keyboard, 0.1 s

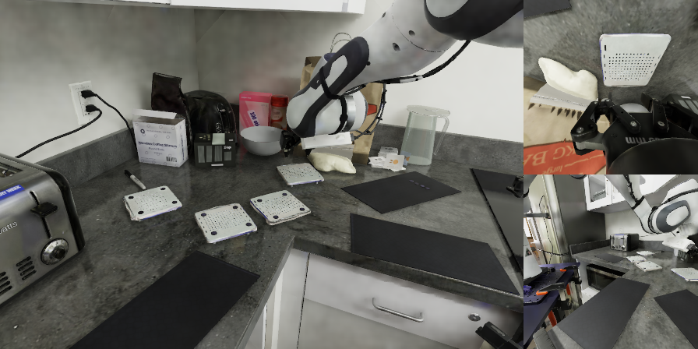R 121 380 888, -15 87 46, -96 -1 -29, 67. Camera 447, 1 46 89, 100 -3 0

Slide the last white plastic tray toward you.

> a1 f9 w5 x1
